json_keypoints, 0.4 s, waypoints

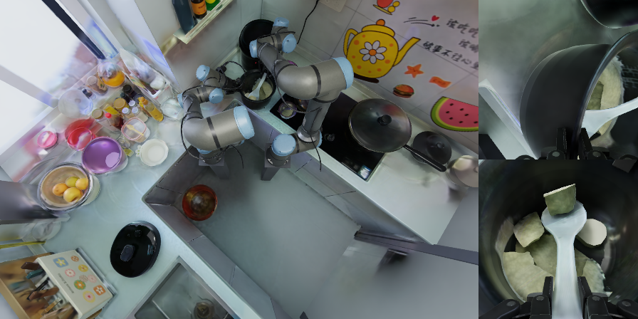R 464 -109 147, -37 22 -90, 56 83 -3, 26. L 382 37 141, 24 -60 -77, 29 -71 64, 14. Camera -352 -19 1207, 26 4 -97, 4 -100 -3
{"right": {"points": [508.9, -135.8, 255.1, 451.4, -128.3, 147.5, 477.3, -90.5, 146.1]}, "left": {"points": [353.4, 109.0, 232.4, 387.4, 25.5, 151.4, 377.5, 49.5, 129.6]}}

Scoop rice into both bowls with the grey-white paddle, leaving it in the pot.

{"right": {"points": [512.9, -190.6, 261.8, 448.2, -148.1, 169.6, 462.6, -134.4, 168.0]}, "left": {"points": [353.3, 109.1, 232.4, 385.2, 30.4, 147.0, 379.4, 44.6, 134.1]}}
